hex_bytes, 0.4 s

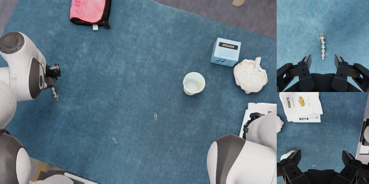R 287 944 87, -1 100 0, -29 0 -96, 85. L -321 1154 325, 2 100 -2, -96 1 -28, 51. Camera 1258, 0 97 24, 100 0 0

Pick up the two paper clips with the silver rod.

8008008008008008000038027F87ED80080080067B
